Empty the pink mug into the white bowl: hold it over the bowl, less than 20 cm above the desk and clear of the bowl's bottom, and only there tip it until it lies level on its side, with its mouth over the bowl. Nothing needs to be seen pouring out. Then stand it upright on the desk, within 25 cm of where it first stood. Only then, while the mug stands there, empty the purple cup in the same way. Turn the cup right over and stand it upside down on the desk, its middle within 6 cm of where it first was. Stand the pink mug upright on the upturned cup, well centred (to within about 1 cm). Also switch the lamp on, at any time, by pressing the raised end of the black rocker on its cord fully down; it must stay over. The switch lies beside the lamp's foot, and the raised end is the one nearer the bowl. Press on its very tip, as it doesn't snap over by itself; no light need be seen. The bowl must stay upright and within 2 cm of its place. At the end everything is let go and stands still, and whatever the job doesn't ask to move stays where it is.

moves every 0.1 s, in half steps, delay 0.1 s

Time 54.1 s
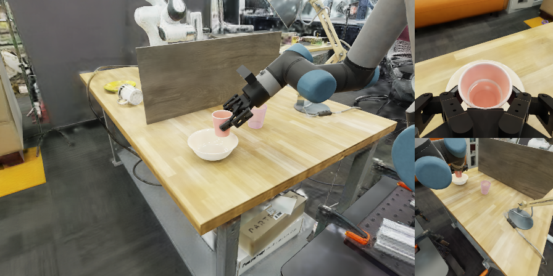C529 R507582420426566490487501599053

R502498501509500446490
R504496501509500440490
R504496501509500438490
R504494501508500436490
R504494501508500436490
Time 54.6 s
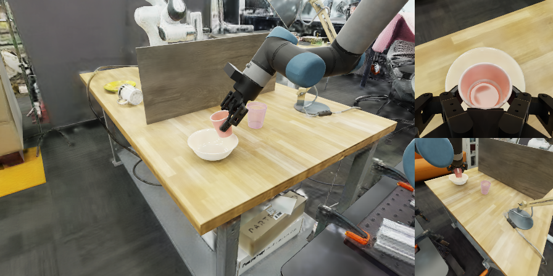C529 R508583421447584493487501599053

R504492501508500436490
R504492501510500435490
R504492501510500435490
R504490499510500435490
R504492499510500435490
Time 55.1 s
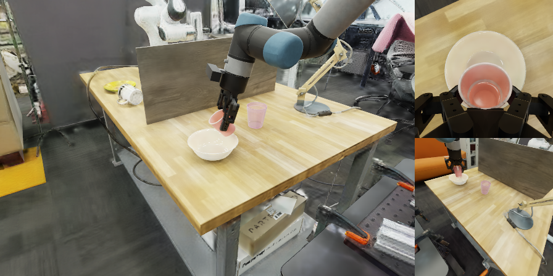C529 R509583421478597497487501599053

R504494499508500436490
R504494499508500436490
R504494499508500436490
R504494499508500434490
R504494499508500434490
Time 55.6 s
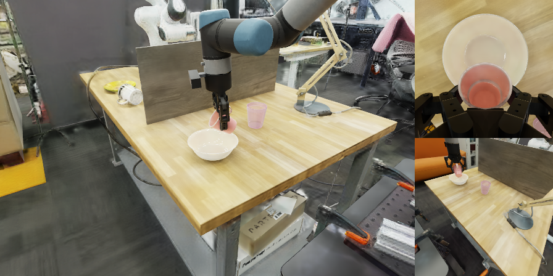C529 R509582421512599501488501599053

R504496499510500434490
R504496499510500434490
R504494499510498435490
R504494499508498436490
R502494500508498436490
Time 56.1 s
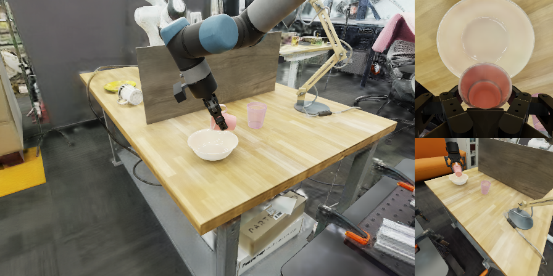C529 R510582421545589505488500599053

R502494500508500436490
R502494500506500451490
R500496500506500466490
R500498500503500481490
R500498498501500489490
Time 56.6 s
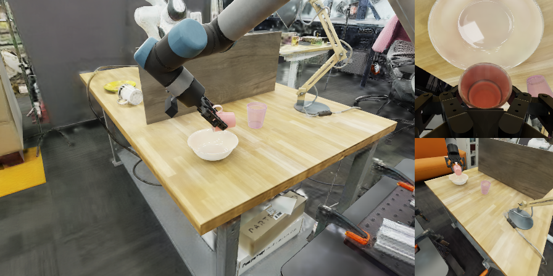C529 R511581421569572508488500599053

hold
hold
hold
hold
hold
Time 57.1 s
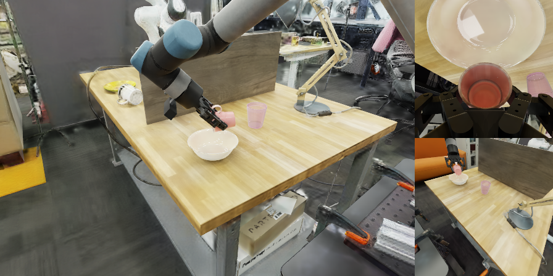C529 R511581421571570508488500599053

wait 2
R498498500499500519490
R498496500496500534490
R498492500494500549490
R498488500492500560490
R496486501492500564490
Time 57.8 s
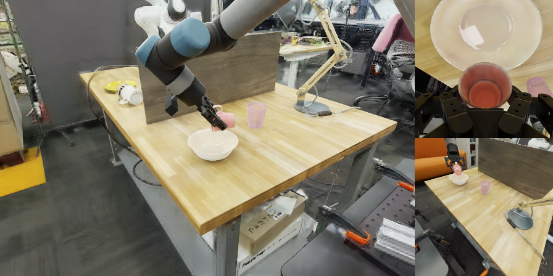C529 R510581421562578507488500599053

R496484501493498568490
R496482501493498568490
R496482501493498570490
R496482499493500570490
R496480499493500570490
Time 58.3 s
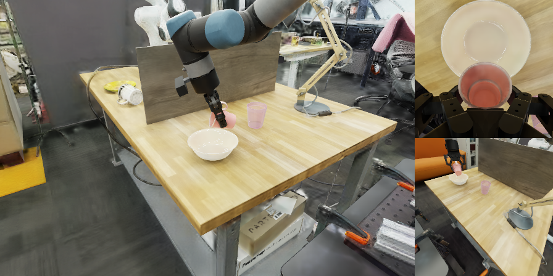C529 R509579421529596503488501599053

R496480499493500570490
R496480499493500570490
R496480499493500568490
R496478499493500568490
R496478501493500568490
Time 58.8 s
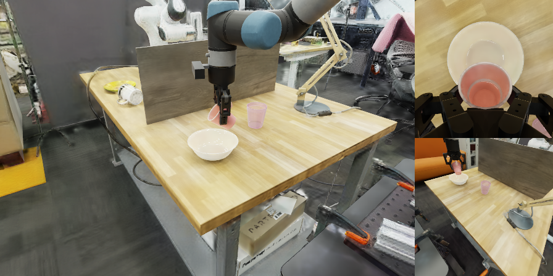C529 R508577421493600499488501599054

R496478501493500570490
R496478501493500570490
R496476499493500570490
R496476499493500570490
R498476499493500570490
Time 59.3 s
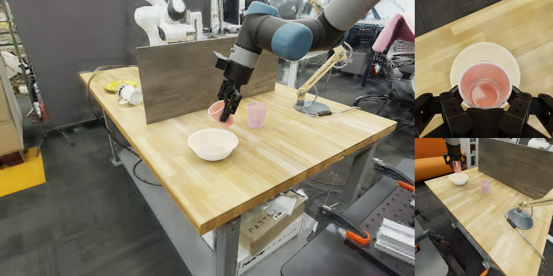C529 R507575421458591494488501599054

R498480500495500553490
R500484500497500536490
R502490500499500521490
R502496500499500511490
hold
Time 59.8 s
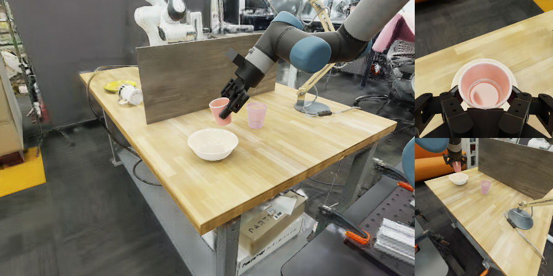C529 R507572421440580492488500599054

hold
hold
hold
hold
R509506504500502500490
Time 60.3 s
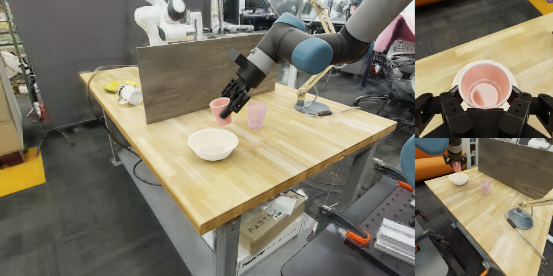C529 R507572421438578492488500599054

R533520516501512504490
R566540531500524508490
R604558544502538514490
R638568547501550520490
R659568542502556524490
R667558530503560526490
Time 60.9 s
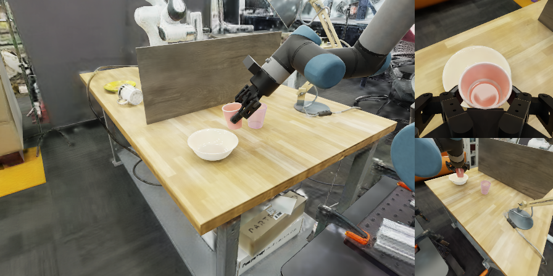C529 R519579425434575501502500600054

R659542515504558526490
R637524502504552524490
R602512497504540517490
R567504495503526512490
R538500496501516506490
